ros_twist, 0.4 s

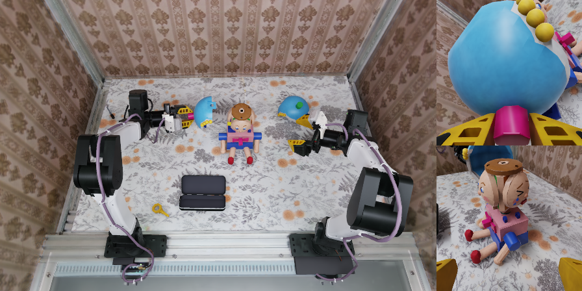R 330 -231 185, 42 86 -28, 90 -44 1, 81. L 413 127 171, 23 -95 -21, -71 -2 -71, 24. Camera -154 6 958, 49 2 -87, 0 -100 -3

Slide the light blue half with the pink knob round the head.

right_twist: {linear: {x: 0.000, y: 0.000, z: 0.000}, angular: {x: 0.00, y: 0.00, z: 0.00}}
right_gripper: {position: 0.081}
left_twist: {linear: {x: -0.002, y: -0.029, z: -0.010}, angular: {x: -0.01, y: 0.00, z: -0.01}}
left_gripper: {position: 0.000}
